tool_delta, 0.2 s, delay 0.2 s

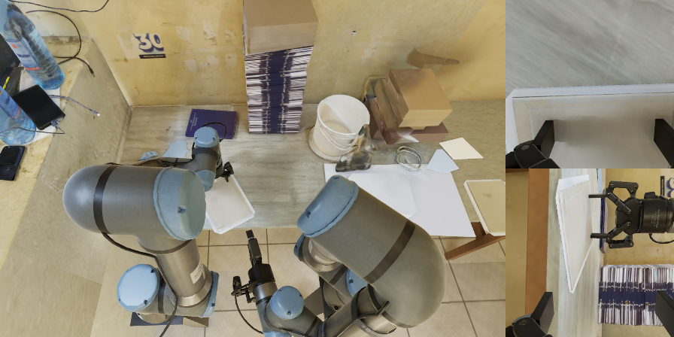R -3 962 306, -27 18 95, -5 -98 17, 88. L -136 1021 537, 0 100 -1, 88 1 47, 87. Camera 1024, 1 86 52, 100 -1 0

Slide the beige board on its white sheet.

R500500500 L492501499500500500499
